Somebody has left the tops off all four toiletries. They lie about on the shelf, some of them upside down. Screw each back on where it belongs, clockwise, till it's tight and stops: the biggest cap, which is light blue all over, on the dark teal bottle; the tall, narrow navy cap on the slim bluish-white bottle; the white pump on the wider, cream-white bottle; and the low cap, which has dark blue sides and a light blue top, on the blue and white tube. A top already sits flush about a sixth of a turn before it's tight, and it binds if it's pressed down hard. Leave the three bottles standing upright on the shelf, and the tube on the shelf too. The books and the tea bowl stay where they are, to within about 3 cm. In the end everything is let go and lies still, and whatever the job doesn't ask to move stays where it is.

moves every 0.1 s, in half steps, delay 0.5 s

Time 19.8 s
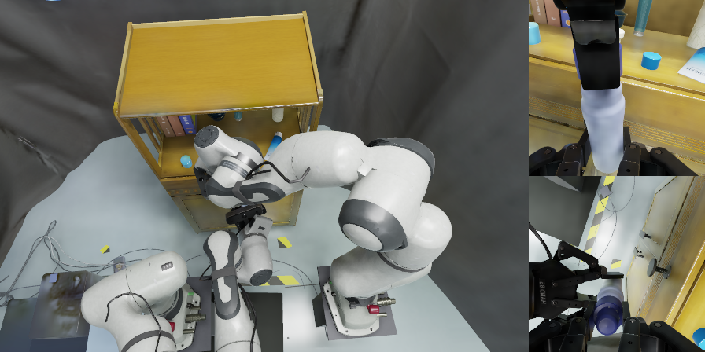C563 R476754363513599502464503593031e553628305 L478775366481543588595486527035e471694214

R500500500
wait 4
R502506499502510501490
R502512499502520501490
R502514499508558502490
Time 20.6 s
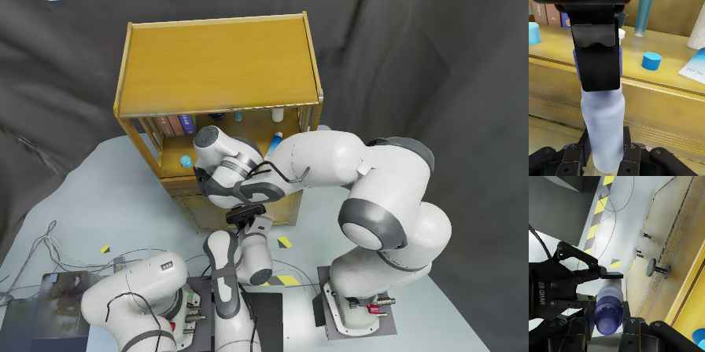C563 R476754363513599503464502593031e553628306 L478775367481543588595486527035e471694214

R500512500514592504490
R500510500516602502490
R501506498514602502490
R502508499514604502490
R502510499514604504490
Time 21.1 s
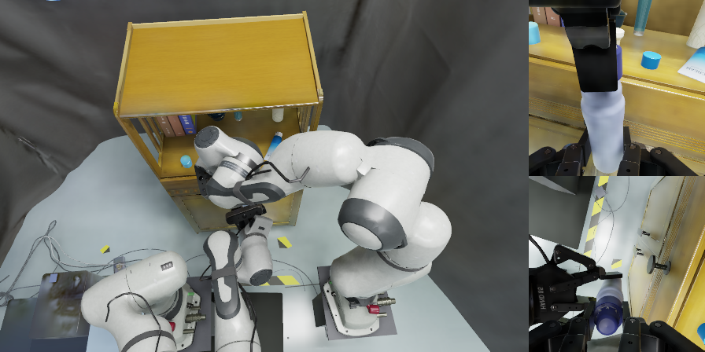C563 R476755363513599502485500599031e553628306 L478775366481543588595486527035e471694214

R501512498514604504490
R502512499514604502490
R502508499514604502490
R501506498516604502490 L499496502
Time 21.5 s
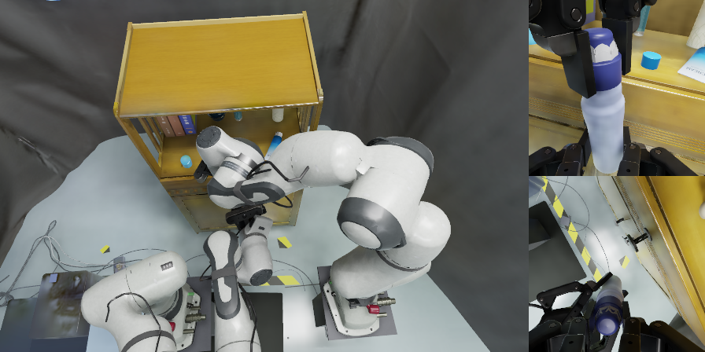C563 R476755363514599503550491586031e553628306 L478775366481543588595486527035e471694214

R501510498516606502490 L499498502
R500500500500500500490 L499500502
R500500500500500500490
R500500500499514502490
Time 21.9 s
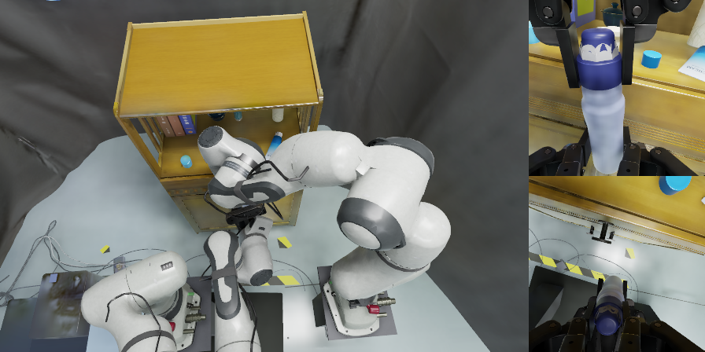C563 R476756363514599502596486524031e553628306 L478776366481543588595486527035e471694214

R500500500502510501490
R499502498
hold
R501502498502522501490
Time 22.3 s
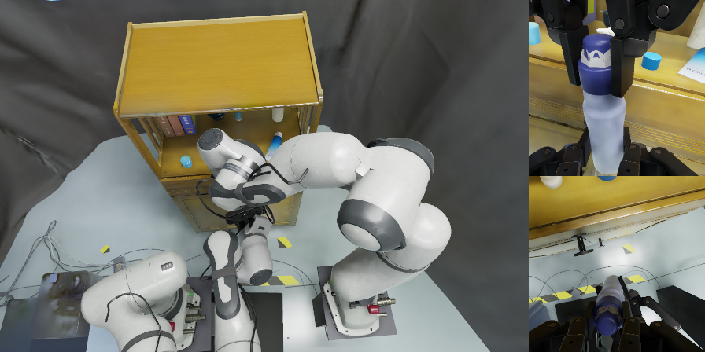C563 R476756363514599503597487482031e553628305 L478775366481542588595486527035e471694214

R501504498506544502490
R501506498508552502490
R500500500500500500490
R500500500500500500490
R500498500500512500490
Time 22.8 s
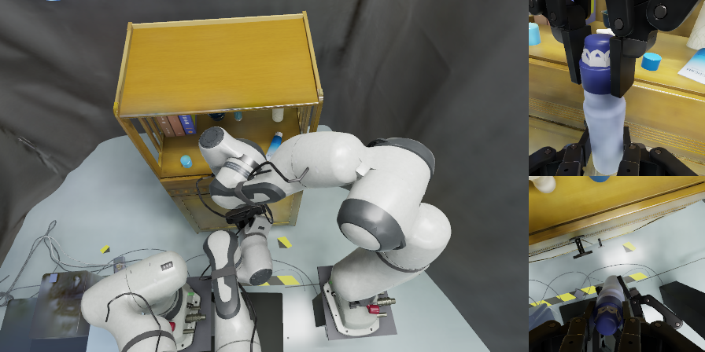C563 R477756363514599503596487474031e553628305 L478775367481542589595486527035e471694214

R500500500502508501490
hold
hold
R500500500500500500525
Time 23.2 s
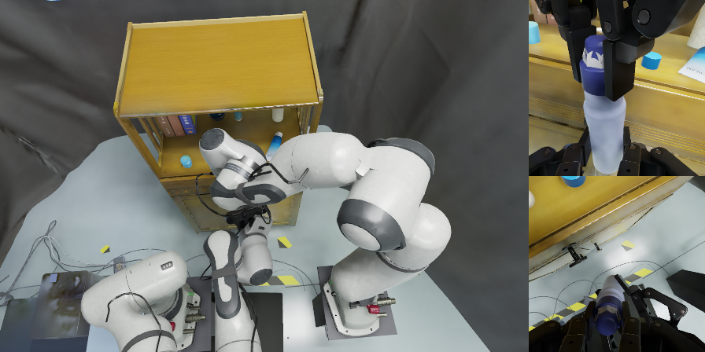C563 R477757363514599503589489457031e553628305 L478775367481543588595486527035e471694214

R500500500500500500525
R498482499500500500524
R498466499500498500516
R517428498502484501506
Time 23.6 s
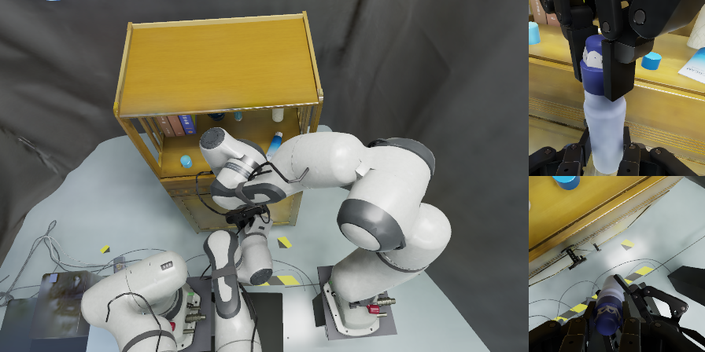C563 R477757363514599503587489453031e553628305 L478775367481543588595486527034e471694214

R535406499504472501500 L498500499
R566406501508458502500 L478488513499494502490
R584424502508448502500 L457476528500490506490
R592436504509446505500 L428454553503486511490
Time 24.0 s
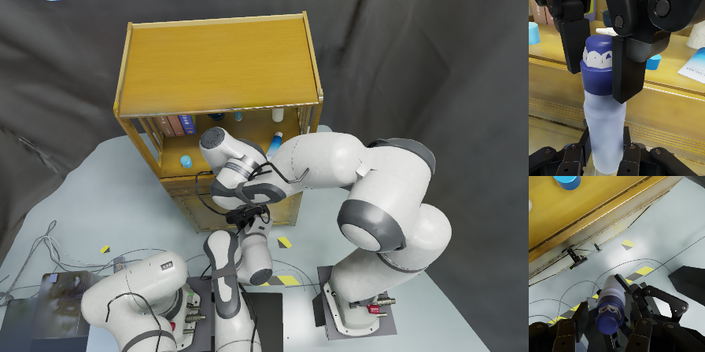C563 R476754364513599503588490453055e555627301 L478775367481543588595486527034e471694214

R588430503511448507500 L415442569505484512490
R587424498510448509500 L415426585508484510490
R588424497510450509500 L430422591508486508490
R589422499510450509500 L456414602509488505490
